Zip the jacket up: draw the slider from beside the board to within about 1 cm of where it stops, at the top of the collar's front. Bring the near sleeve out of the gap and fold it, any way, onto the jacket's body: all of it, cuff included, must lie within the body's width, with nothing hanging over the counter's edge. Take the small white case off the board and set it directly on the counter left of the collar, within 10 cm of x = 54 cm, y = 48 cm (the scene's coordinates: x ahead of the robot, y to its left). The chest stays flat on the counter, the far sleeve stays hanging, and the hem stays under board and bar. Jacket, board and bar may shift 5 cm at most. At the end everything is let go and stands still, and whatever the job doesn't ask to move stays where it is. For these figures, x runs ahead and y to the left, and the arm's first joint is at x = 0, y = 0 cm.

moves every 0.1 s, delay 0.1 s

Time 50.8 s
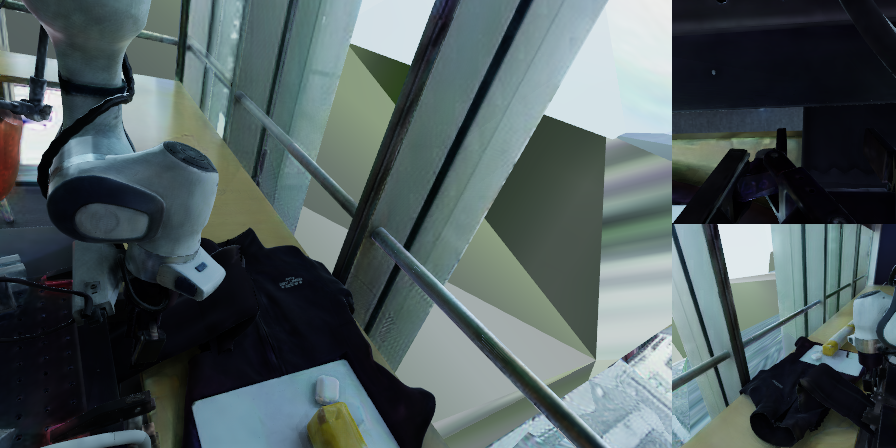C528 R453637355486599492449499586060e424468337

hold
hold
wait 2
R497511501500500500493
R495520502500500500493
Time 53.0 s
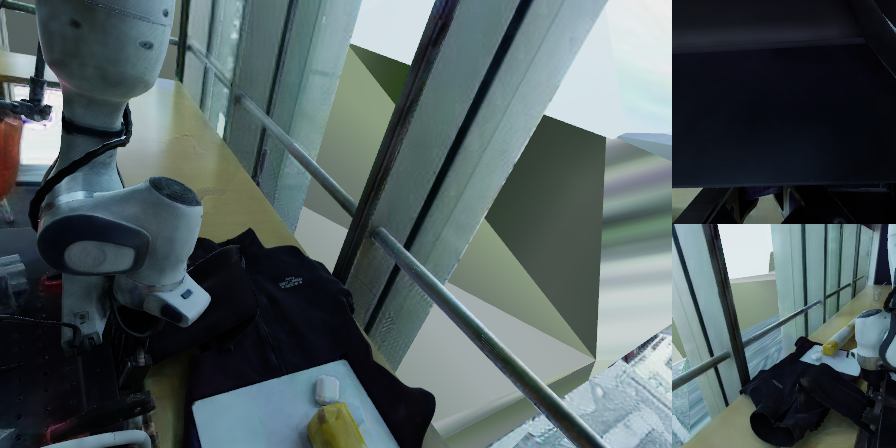C528 R450650353486598490448501586053e431479343

R502510506502501500460
R502509505502501500460
R504508501501501500460
R505505498500501500470
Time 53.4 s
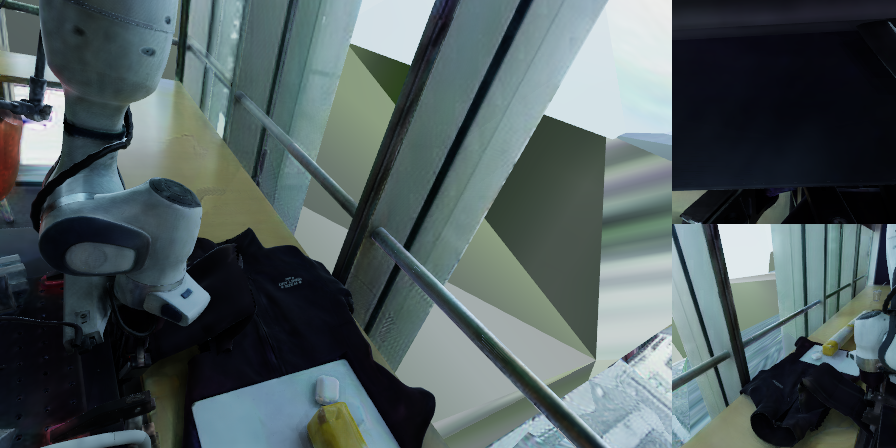C528 R449651355485599492448499586027e431481343

R505504499500500500476
R505503499500500499476
R505503499500500499476
R505503499
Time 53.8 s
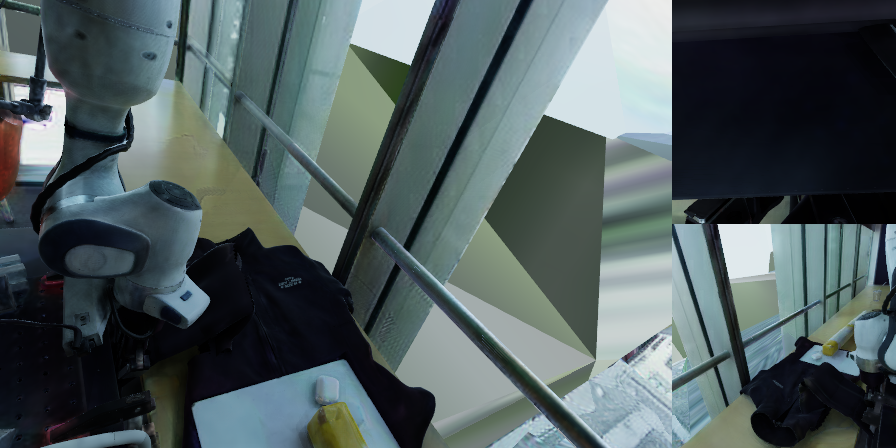C528 R449652355485599492449499586024e432481343

R505503499
R505503499
R505503499
R505502499
R505502499
R505502499
R505502499
R505502499
R505502499
R505502499
R505502499
R505489500499500501490
R504476502497500504490
R504461503497500504490
R505448504497500505490
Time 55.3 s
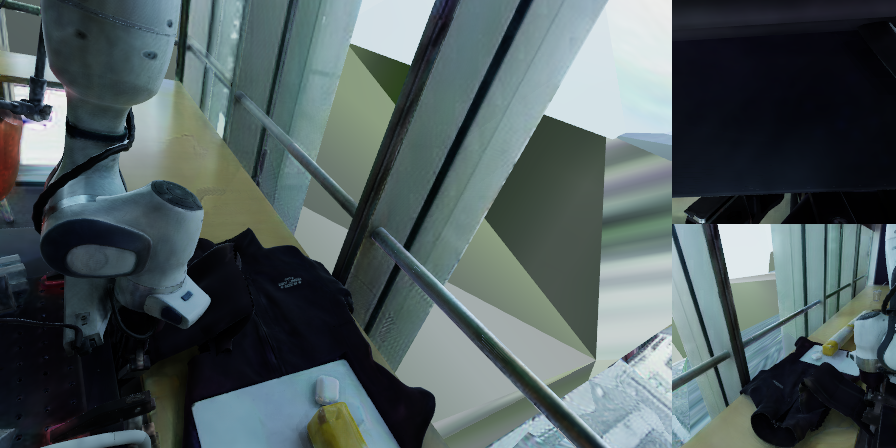C528 R449651355484598491449499586024e431480343

R505438504498500503490
R503434503
R506432505
R508431506499499500490
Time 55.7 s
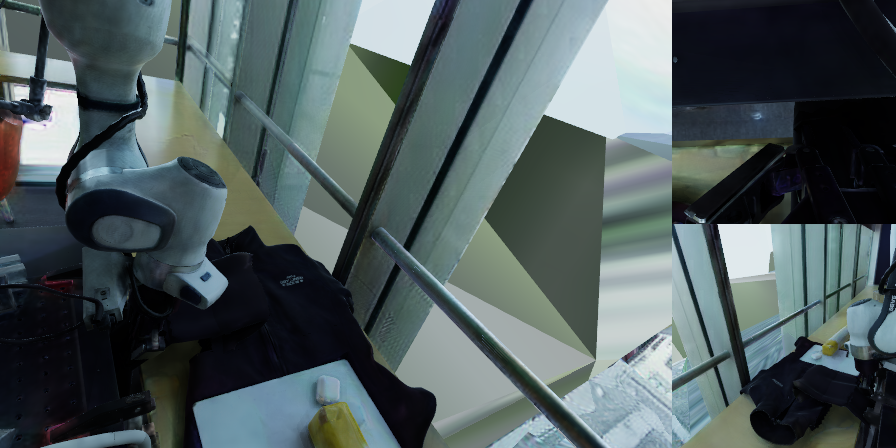C528 R453640357481598491450498586024e426472339

R515430511
R519430513497499501490
R525432517495499505490
R532433522493499508490
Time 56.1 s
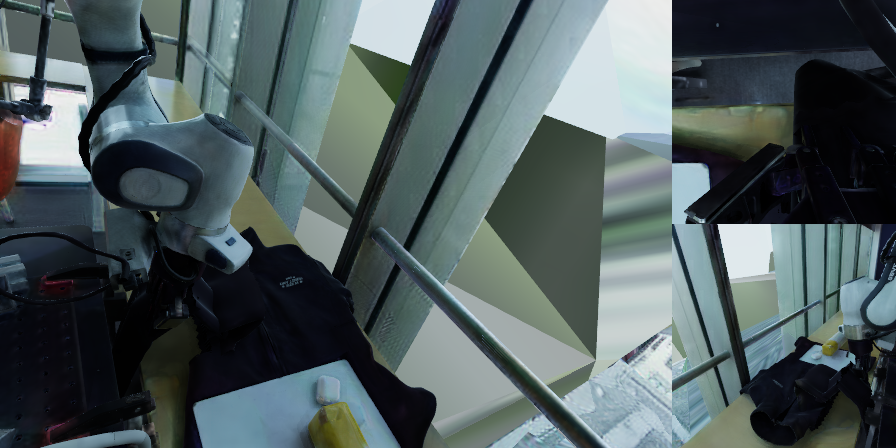C528 R460624361481598492450498586024e419463333

R539438527491499510490
R544443530491499511490
R543455530491499510490
R541467529491499509490
